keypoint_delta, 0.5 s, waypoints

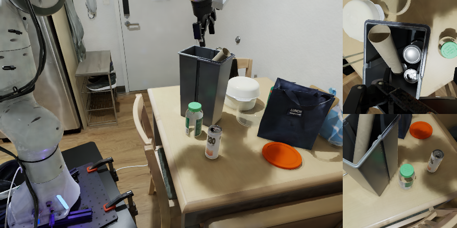R 145 246 893, 25 95 21, -48 31 -82, 88. Camera 683, 0 56 83, 100 0 0

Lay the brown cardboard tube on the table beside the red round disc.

R573534558480500512519497494
